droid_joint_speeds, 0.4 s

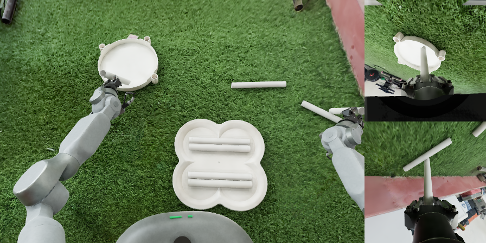R joints -31 37 -17 58 -78 -19 -37, 588 -703 238, 58 -66 -49, 81 51 28, 28. L joints 12 -65 33 -42 85 1 26, 780 315 192, 79 15 -59, -41 85 -33, 28. Camera 147 -1 1211, 38 0 -92, 0 -100 -1

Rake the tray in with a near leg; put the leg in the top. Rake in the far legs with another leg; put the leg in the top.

[-0.34, -0.37, 0.03, 0.84, 0.12, -0.13, -0.53, 1.00, 0.22, 0.33, 0.01, -0.79, -0.03, 0.01, 0.48, 1.00]
